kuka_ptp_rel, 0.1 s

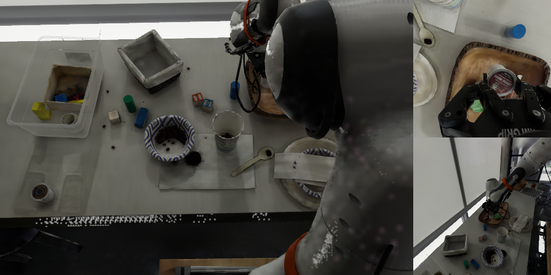R joints 4 20 -5 -120 3 141 69, 583 -12 121, 0 -1 -100, 95 30 -1, 48. Camera -2 171 870, 46 0 -89, -1 -100 -1

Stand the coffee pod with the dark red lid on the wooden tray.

PTP_REL {A1 -0.28, A2 1.22, A3 -0.10, A4 0.19, A5 0.33, A6 1.09, A7 0.14}
GRIP(7.5)
